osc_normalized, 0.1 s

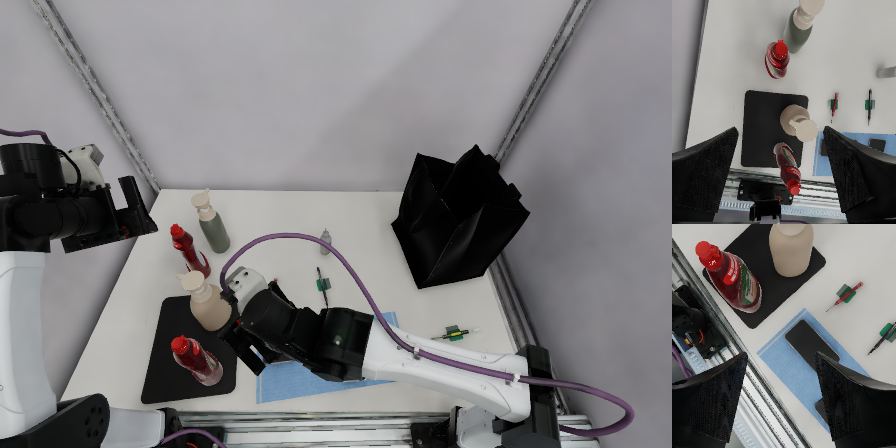R 160 112 244, 42 66 -63, 81 -58 -7, 71. L 314 356 362, 69 6 -72, 21 -97 12, 86. Camera -49 -19 842, 62 -3 -79, -2 -100 2

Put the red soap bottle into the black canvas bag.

[-0.023, 0.085, -0.023, 0.001, -0.021, 0.071, -0.61, 0.022, 0.044, 0.008, 0.034, 0.000, 0.021, -1.00]
